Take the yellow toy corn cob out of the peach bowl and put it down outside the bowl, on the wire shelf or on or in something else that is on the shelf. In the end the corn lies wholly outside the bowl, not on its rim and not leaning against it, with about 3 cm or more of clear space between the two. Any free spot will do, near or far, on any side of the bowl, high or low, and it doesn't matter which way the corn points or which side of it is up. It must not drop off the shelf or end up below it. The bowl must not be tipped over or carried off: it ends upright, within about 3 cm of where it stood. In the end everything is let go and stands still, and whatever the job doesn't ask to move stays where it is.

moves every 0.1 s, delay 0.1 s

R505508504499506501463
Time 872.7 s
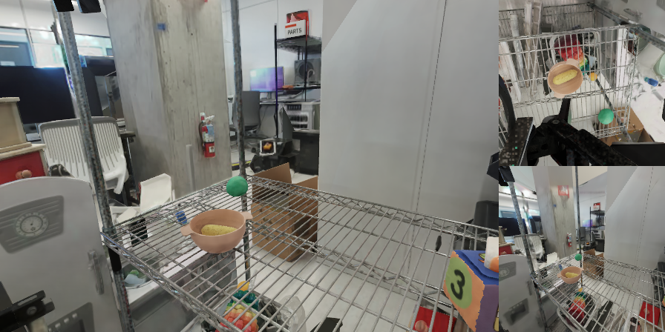C517 R446479348500596529428479566088e391395225

R510516509497512502463
R517527515497516502465
R523534521496517502475
R526536523496516501484
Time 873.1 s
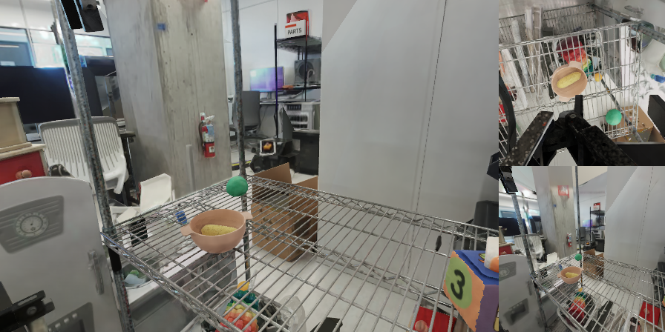C517 R448484350500596528435479573061e393395228

R528536525496516502494
R529535527496517502500
R529535528496517502500
R523525522497513501500
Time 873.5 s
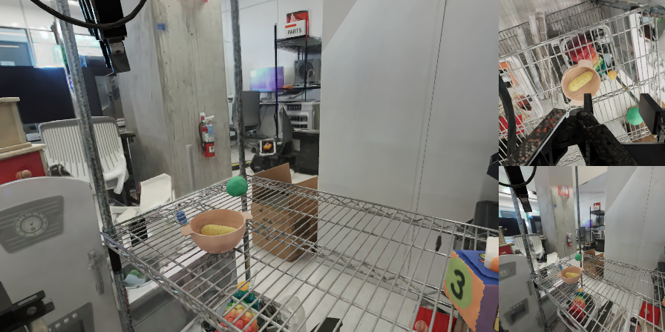C517 R454496355502597524447481583050e399395239

R522525523497513501500
R523527524497514501500
R526530526497516501500
R521524521497513501500
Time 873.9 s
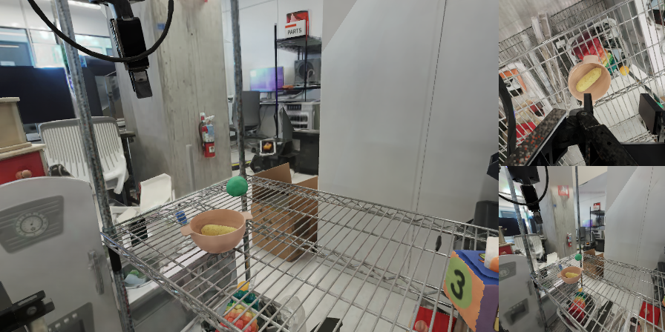C517 R459504360503598520459483589050e406397248

R522527522497513502500
R524529523497515502500
R527533525497517502500
R522525521498513501500
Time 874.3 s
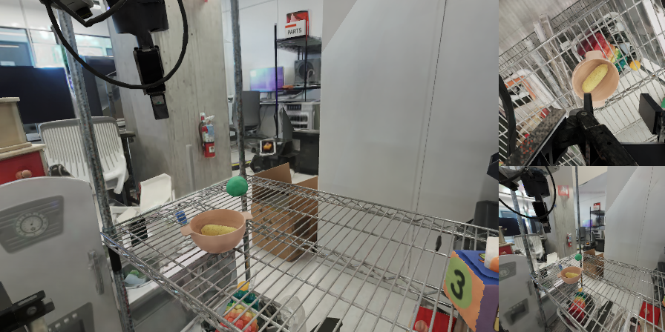C517 R464513365504599517471485594050e413400256

R523529521498513501500
R523531521497515501500
R525535522497517502500
R520527519497513501500
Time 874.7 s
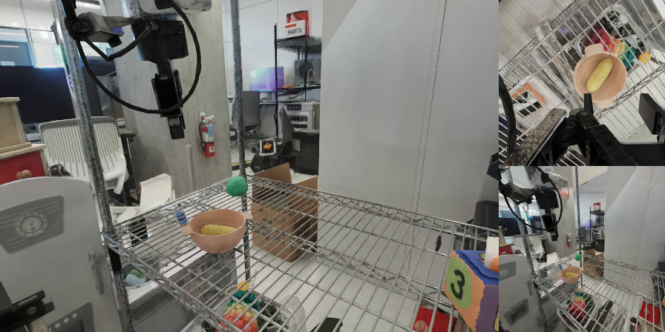C517 R469522369503599514484487598050e419405264

R519531520497513501500
R519534520497514501500
R520538521496516501500
R517530517497513500500
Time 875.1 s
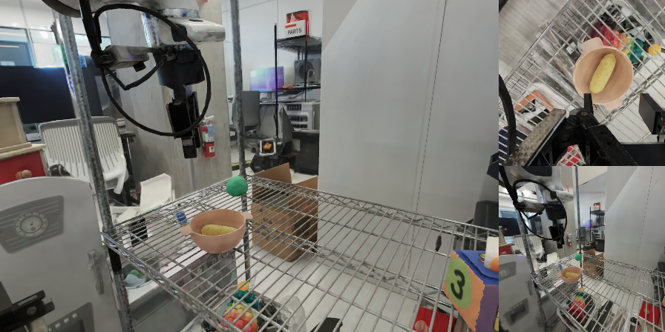C517 R473532373503599510497490599050e425411272

R517533517497513500500
R516535516497514500500
R517540516496515501500
R514531514497512500500
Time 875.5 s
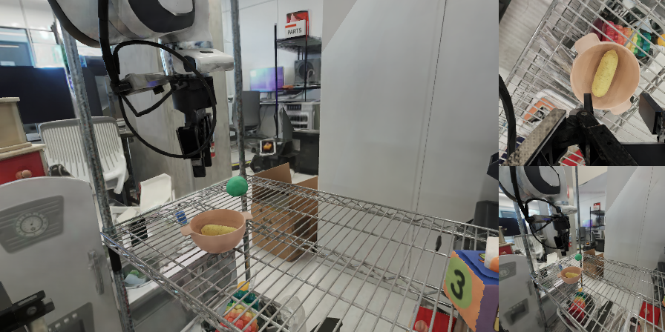C517 R477543376502600507510493599050e428418279

R512532513497512500500
R510529511497512500500
R509526510497512500500
R509524509498511500500
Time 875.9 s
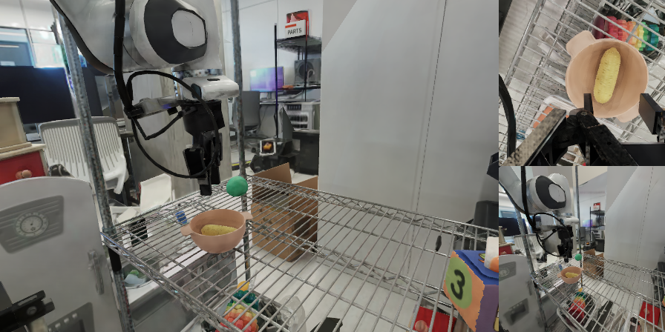C517 R479553378501600504520496598050e431425285

R508518508498509500500
R506515507498509501500
R505512506498509501500
R504510505498509501500
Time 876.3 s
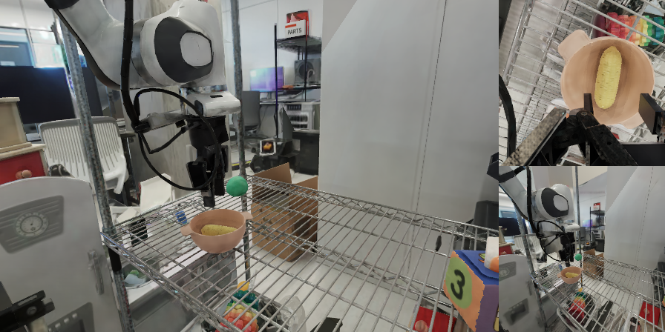C517 R480559379501600503528497596050e432429289

R502509504498508501500
R501509503498508502500
R501509503498508502500
R501507503498507502500
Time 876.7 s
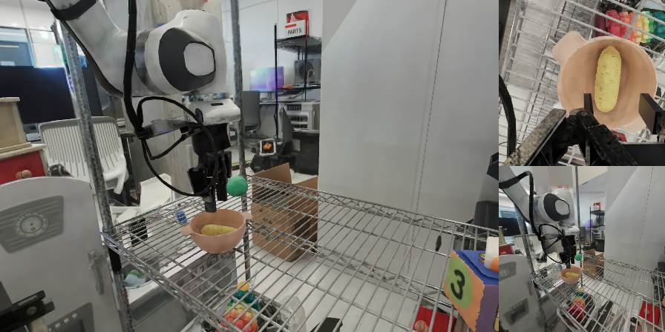C517 R481562380501600502533498594050e433432290

R501504502498506501500
R501501502498504501500
R500499502498504501500
R500498501498503501500
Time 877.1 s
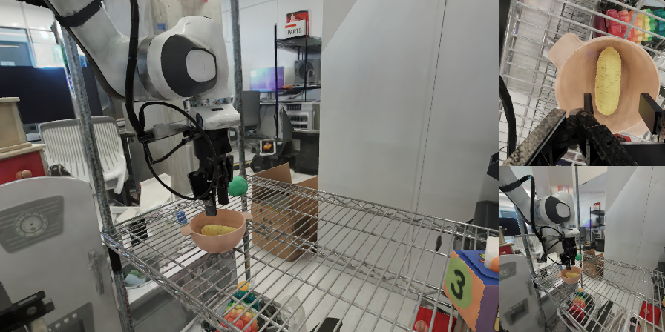C517 R481564380501600501536498593050e433433291

R500498501498503501500
hold
hold
hold
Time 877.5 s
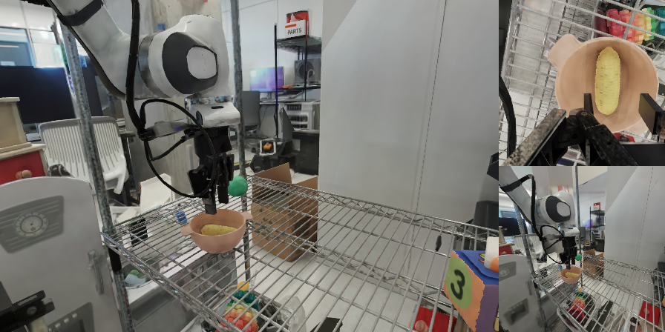C517 R481563380500600500538500592050e433434292

hold
hold
hold
hold
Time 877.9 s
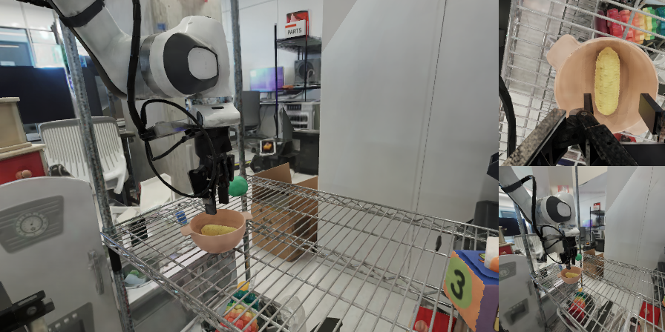C517 R481564380500600500539500592050e433434292

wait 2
R501509500
R502518501
R502528502
R503533503
R504531505
R504527506
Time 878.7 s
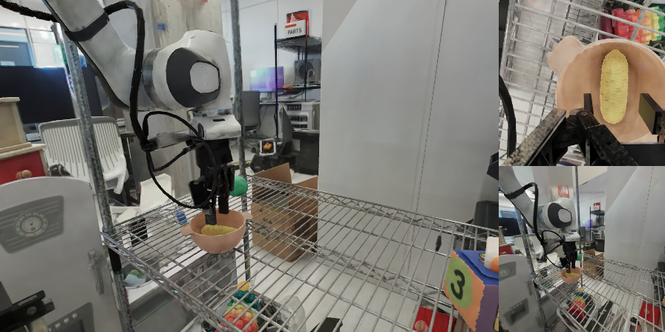C517 R481570379499600498539502592050e434438294

R504522507
R504518507503499499500
R504514507503499499500
R503512506
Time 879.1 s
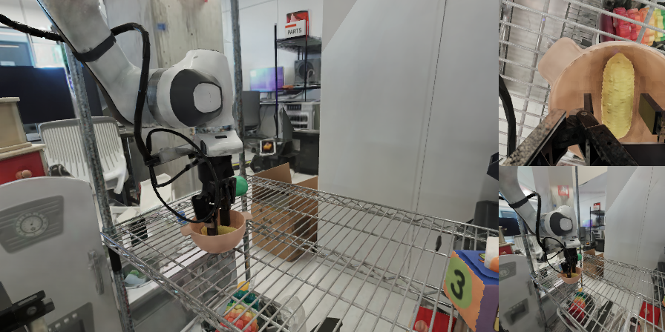C517 R481577379499600498539503592050e435442296

R503510506
R503510505
R502506504
R501503502
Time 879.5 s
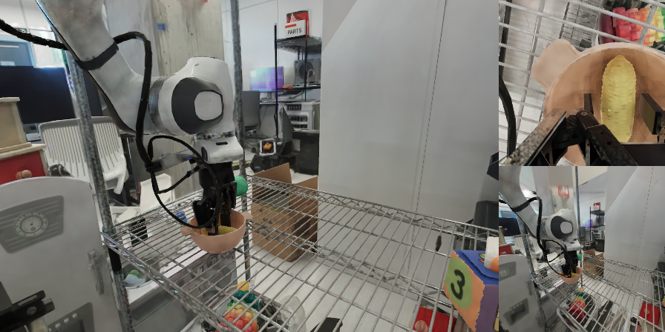C517 R481579380499600498539502592050e435444297

R501500502502499499460
R501500502502499499460
R501500502502499499460
R501500502502499499462
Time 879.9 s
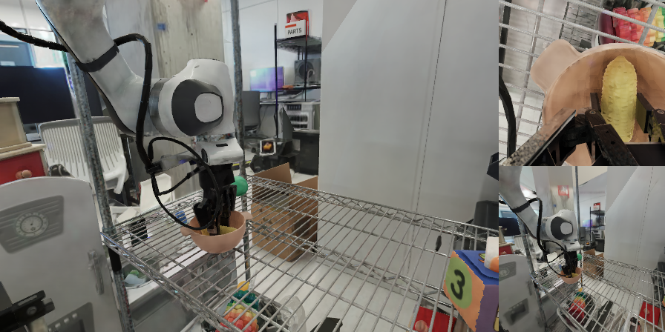C517 R481580380499600498539502592033e435445297

R501500502502499499471
R501500502502499499477
R501500501502499499477
R500501499501499500477
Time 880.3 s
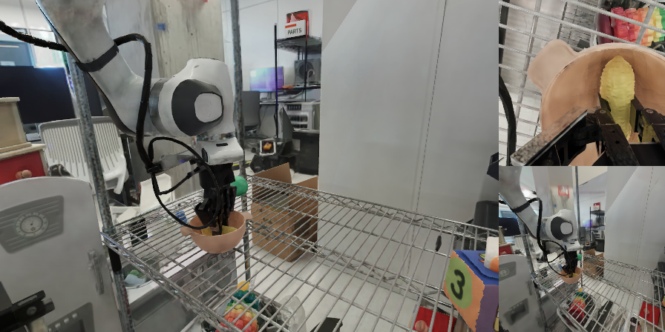C517 R481580380500600499539501592023e435445297

R499501498
R499500498
hold
hold
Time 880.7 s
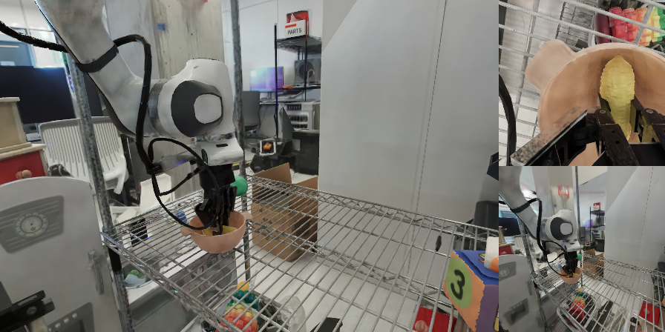C517 R481580381500600500539500592023e435445297

hold
hold
hold
hold
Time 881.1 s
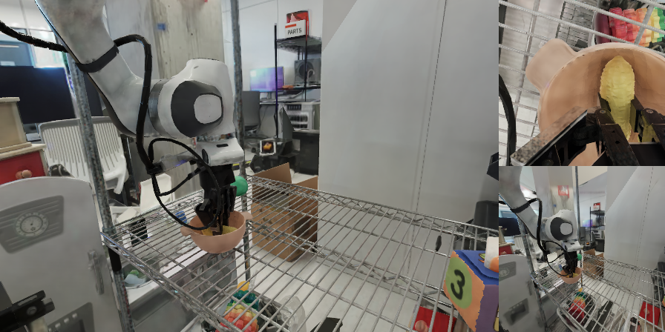C517 R481580380500600500538500592023e435444297

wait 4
R499490498
R499480498
R502462495
R505445491
R518441479
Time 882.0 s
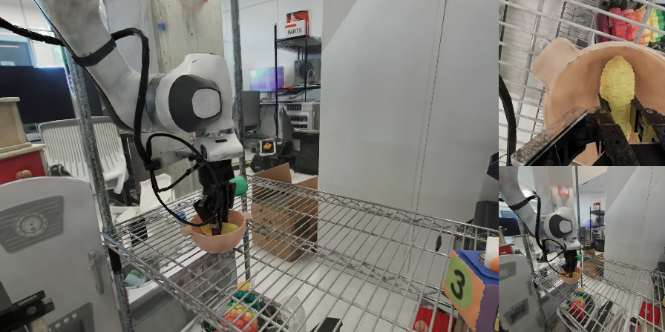C517 R482576380500600500538500592023e435441295

R529443467
R536460460
R538477459
R534489463
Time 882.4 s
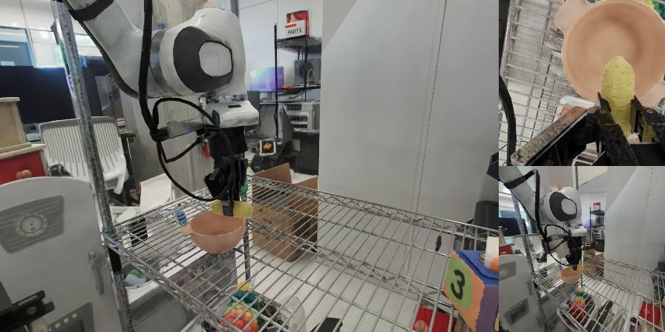C517 R491562372501600501538499592023e435432289

R532496467
R532497471
R533495474
R534500475
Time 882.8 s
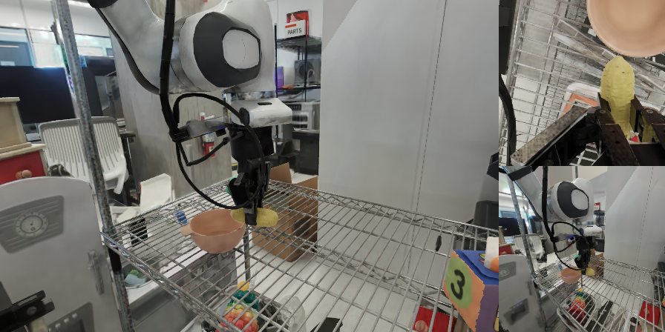C517 R501562361500600499539501592023e439430284

R535505475
R533509477
R528522484
R522531491
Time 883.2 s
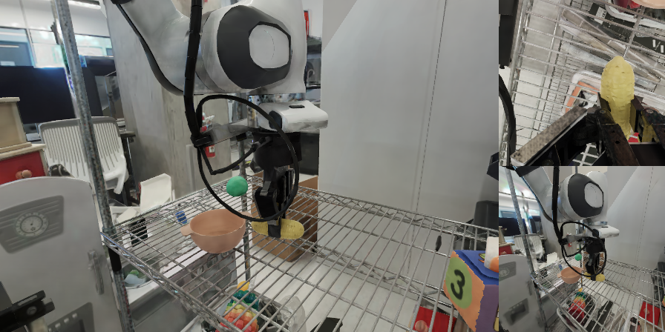C517 R510563352499600499539501592023e443430282

R517536498
R514531504
R512527508
R512521511
